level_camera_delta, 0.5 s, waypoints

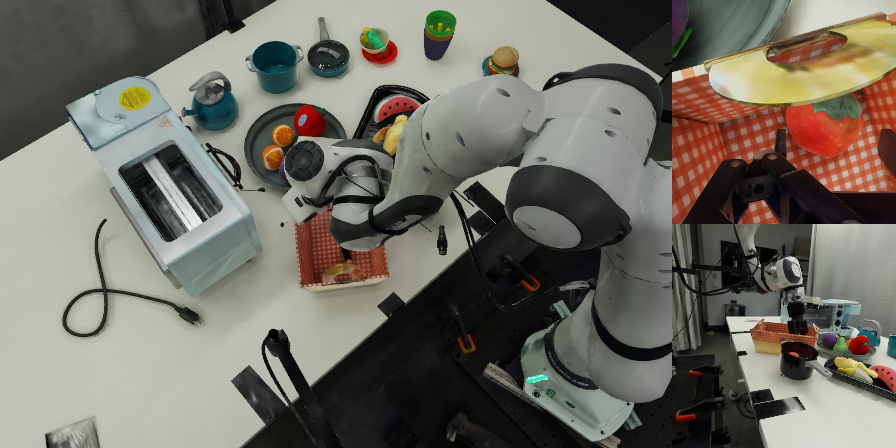R 6 1015 556, 19 94 27, 97 -14 -19, 69. Camera 1059, -1 89 45, 100 1 0

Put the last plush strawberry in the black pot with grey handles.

R499512511501500500501
